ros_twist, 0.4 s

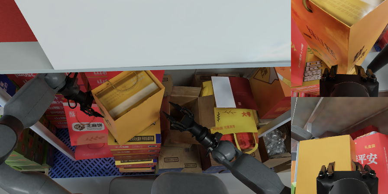R 452 -38 110, 50 82 27, 86 -52 0, 52. L 452 243 39, -10 -61 -78, -99 11 5, 54. Camera 33 57 1077, 43 0 -90, 4 -100 2

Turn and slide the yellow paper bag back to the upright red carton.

right_twist: {linear: {x: 0.000, y: 0.000, z: 0.000}, angular: {x: 0.00, y: 0.00, z: 0.00}}
right_gripper: {position: 0.052}
left_twist: {linear: {x: -0.043, y: -0.011, z: 0.007}, angular: {x: 0.01, y: 0.04, z: 0.17}}
left_gripper: {position: 0.052}
